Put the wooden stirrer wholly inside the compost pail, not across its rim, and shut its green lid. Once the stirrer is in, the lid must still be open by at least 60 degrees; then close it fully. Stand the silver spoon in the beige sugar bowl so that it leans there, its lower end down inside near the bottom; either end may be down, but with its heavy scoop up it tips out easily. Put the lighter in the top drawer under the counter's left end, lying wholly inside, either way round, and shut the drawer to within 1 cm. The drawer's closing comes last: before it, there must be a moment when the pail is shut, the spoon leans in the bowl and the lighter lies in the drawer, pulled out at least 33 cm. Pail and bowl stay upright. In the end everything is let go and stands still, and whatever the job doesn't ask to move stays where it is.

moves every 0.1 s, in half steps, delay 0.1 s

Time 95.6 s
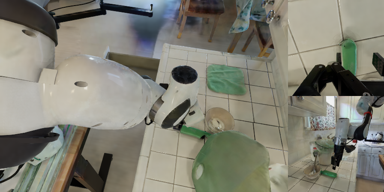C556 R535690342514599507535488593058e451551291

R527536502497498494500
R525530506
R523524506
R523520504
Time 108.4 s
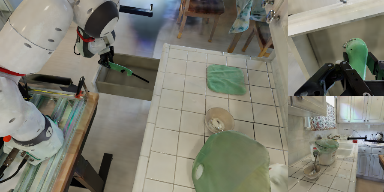C556 R446723455515599504541490591036e454573376

R514586520
R516588520
R517588519
R515582518e486568537
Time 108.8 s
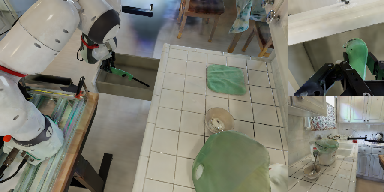C556 R447734455515599504541490591036e454582380

R513562518e483550531
R511552516
R511542516
R511538514
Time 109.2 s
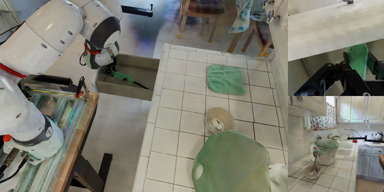C556 R447743457515599504541490591036e453589383

R510530510
R510528509
R509526507
R509526507
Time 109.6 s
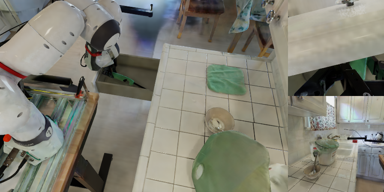C556 R447746457515599504541490591036e452592384

R509526507e483518519
R509528507e481518519
R509524507
R507518507501500496524
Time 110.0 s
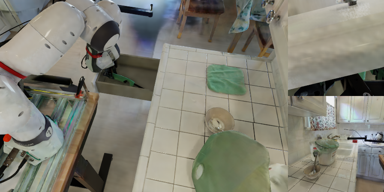C556 R448749457515599505540489591036e452594386

R507512507501500496524
R507510505502500498524
R507510503502500498517
R506510501500500498507
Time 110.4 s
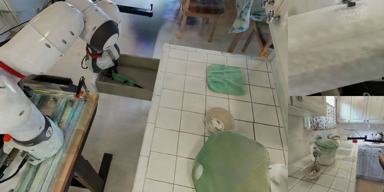C556 R448749458516599505540489591061e451594386

R504508501
R502506502
hold
hold
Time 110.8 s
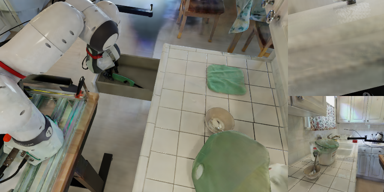C556 R449750458517599505540489591061e450595387

hold
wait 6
R498472498
R493446497
R486402490500498500491
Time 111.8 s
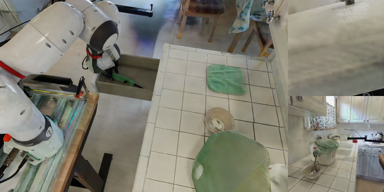C556 R449749459516598505541488590059e450592386

R478362479500496500491
R464338453496492499462e480336463
R471370446495492497469e476360468
R463372427491488497472
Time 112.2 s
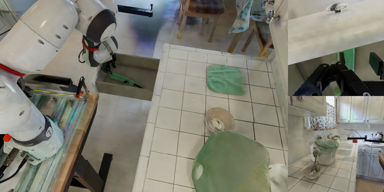C556 R445732459516598507540487591033e448580384

R447396424492486499463
R430410425490484502474
R423420426490482502484e458402471
R443440439492486499494e464422478
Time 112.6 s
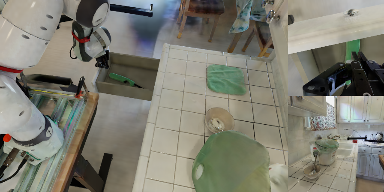C556 R437722453515599505536490593001e445568382

R438452446492486499500
R427462454490484502500
R413468456490484502500
R431472465490486502499e461462498
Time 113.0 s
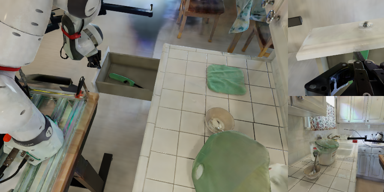C556 R426718448513599503531493595001e440562381

R433486463490484500499e459472507
R433498463489482498499
R441504463491484497499
R470530467491488497499
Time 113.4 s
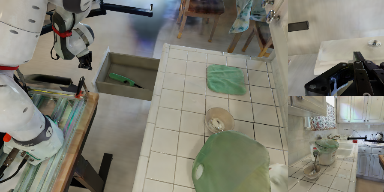C556 R415719444511599500526497597001e436562383

R500556474493492497499
R513556480495496497499e489532528
R520548488e492530524
R522534498
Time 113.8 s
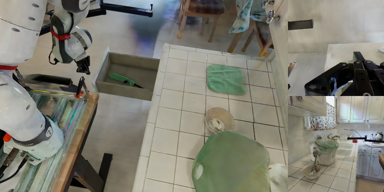C556 R415725440512599497524500597001e435564386

R523518502
R523508502
R528504499502494500499
R532502497502494500499e500496498
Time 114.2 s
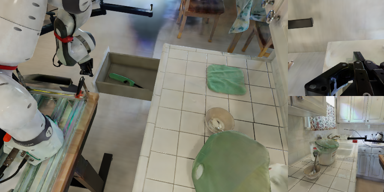C556 R419727440512599497526500597001e434566387

R547504492499496496499e500496498
R567504487497498492499
R592504480493500485499
R609504475491504481499
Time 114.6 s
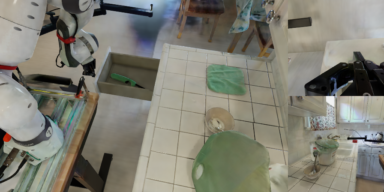C556 R424728440513599497527499596001e435566387

R602502477491502481499
R605500476488502480499e494494501
R609500473488504480499e492496501
R605498474486504480499
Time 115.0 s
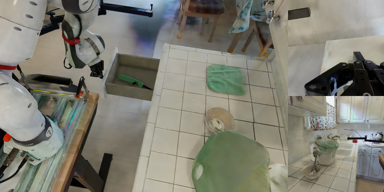C556 R438730437520598494532499595001e436566387

R609498473486502478499
R613498473486502476499
R607500474486502478499
R609506473483502474499
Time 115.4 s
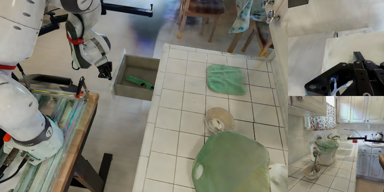C556 R452730434527596489536500593001e436567387

R611512473481502473499
R605514474481500473499
R607520474479500471499e483538529
R609526473479500469499e481546534
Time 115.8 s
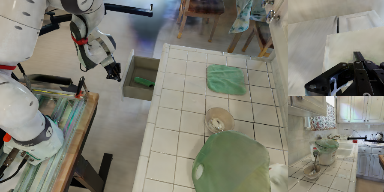C556 R465731432537591483539501592001e435570389

R603526474479500469499
R605528474479500469499
R607530474478502467499
R603528474479504469499
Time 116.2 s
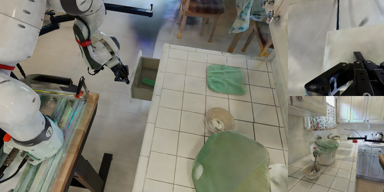C556 R476733429548585476540503592001e433575392

R607528474479504469499
R609528473481504469499
R599526475481502473499e490570526
R595522476484502478499e495564519
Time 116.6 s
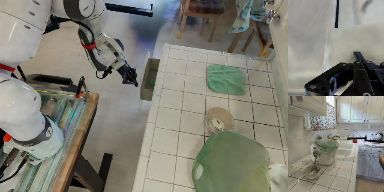C556 R490736427557576469543505590001e433582395

R591518476487500482499
R587512477488500488499
R581508476488498492499
R567506478489498496499
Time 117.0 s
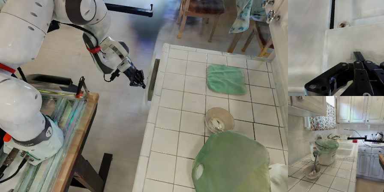C556 R500738425562571467544503590001e433588397

R557506480491498497499
R550506481492498499499
R546506482492498501499
R542506483492496501499
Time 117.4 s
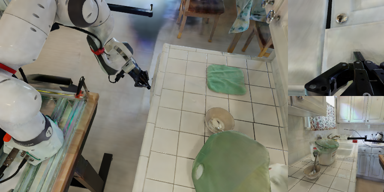C556 R506738424562570466545503589001e434590396

R540506483492496501499e511516496
R538506483492496501499
R536506484492496501499
R536506484494496501499
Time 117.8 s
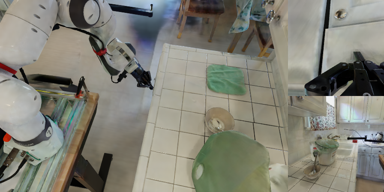C556 R509737423562570466545504589001e435590396

R530506485494496501499
R524506486494496501499
R520506486492496501499
R516508487492496503499
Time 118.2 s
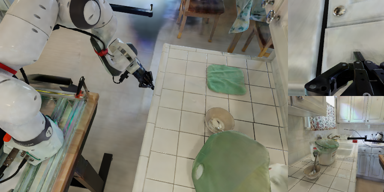C556 R511737423563570466545503589001e436591396

R516508487492496503499
R514508487494498503499
R514508487
R510508488
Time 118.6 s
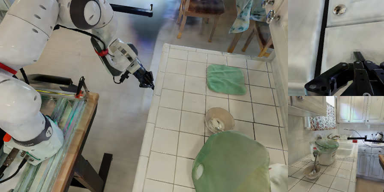C556 R513738423563570466543505590001e436591396

R504506489
R501504492
R501500496
hold
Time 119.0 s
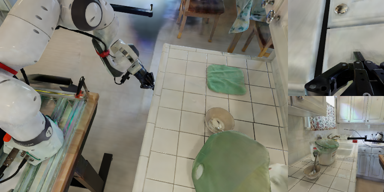C556 R513739422562570465543506590001e437592395

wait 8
R489484504
R477472510
R449450521498500498530
R418430530498500498530
